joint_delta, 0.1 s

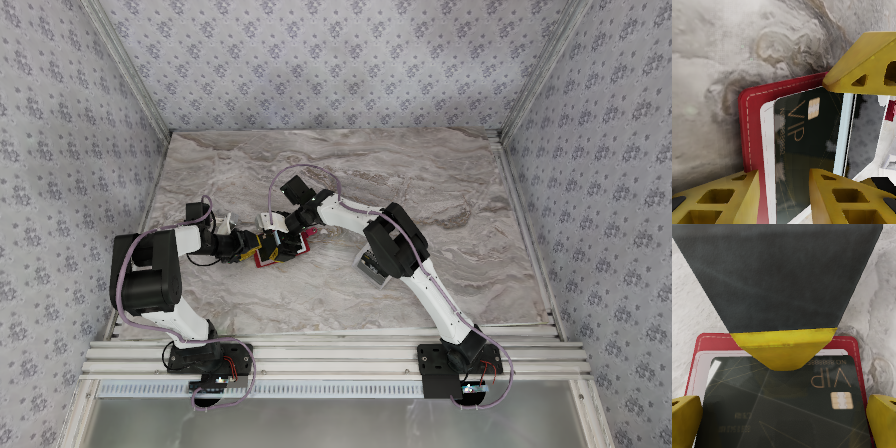R joints 46 143 110 -28 -43 -51, 308 185 22, -25 73 -63, 95 32 1, 84. L joints 6 95 39 -18 44 -20, 294 225 20, 28 -66 -70, 24 -66 71, 23. Camera -167 -1 955, 50 0 -87, 0 -100 0

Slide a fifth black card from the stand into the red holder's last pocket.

R499500499496496502497 L496505492494482501499
